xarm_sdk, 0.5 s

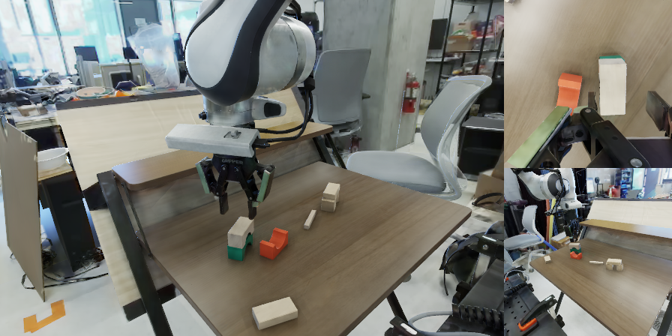R 654 167 90, 0 0 -100, 85 53 0, 54. Camera 227 426 369, 77 -53 -37, -58 -81 -4
arm.set_servo_cartesian([653.9, 166.7, 90.0, 180.0, 0.2, 122.2])
arm.set_gripper_position(518)

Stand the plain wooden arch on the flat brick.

arm.set_servo_cartesian([650.9, 164.7, 54.6, 179.8, 0.0, 124.0])
arm.set_gripper_position(513)
